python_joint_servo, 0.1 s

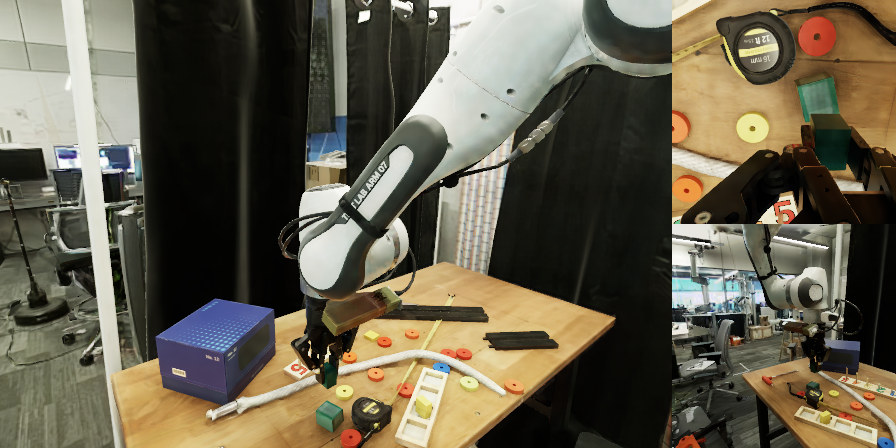R joints 10 17 -3 -127 0 146 14, 553 68 101, 1 0 -100, 11 99 0, 22. Camera 123 463 531, 69 -68 -25, -70 -71 -1
arm.servo_j([0.181, 0.305, -0.056, -2.213, 0.007, 2.543, 0.238])
arm.gripper.move(0.022)

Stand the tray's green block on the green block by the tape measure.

arm.servo_j([0.176, 0.311, -0.050, -2.200, 0.013, 2.526, 0.234])
arm.gripper.move(0.000)
